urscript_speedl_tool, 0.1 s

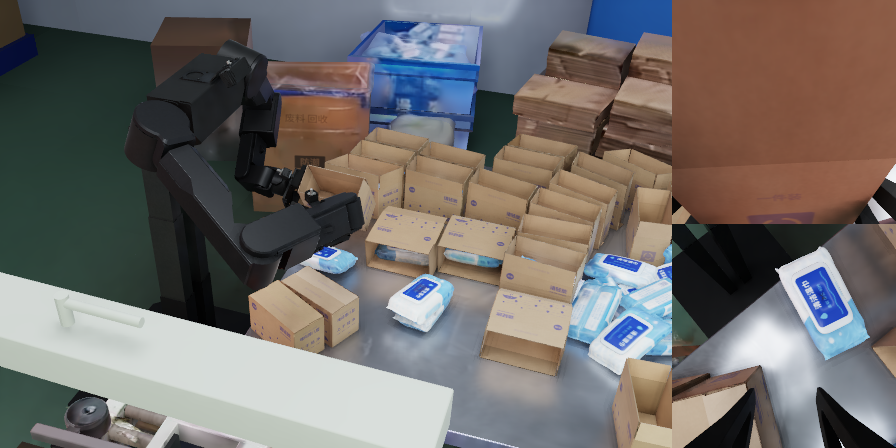R -34 1104 1520, -21 90 39, 85 -2 52, 46. L -45 1156 1822, 93 13 -33, -35 54 -77, 88. Camera 1253, 0 56 83, 100 0 0

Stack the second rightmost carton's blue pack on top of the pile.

speedl(in_tool([0.099, 0.104, 0.098, 0.34, -0.07, -0.71]), a=5) # right
rq_move(86) # right
speedl(in_tool([-0.001, 0.006, 0.008, 0.06, -0.07, -0.86]), a=5) # left
rq_move(45) # left
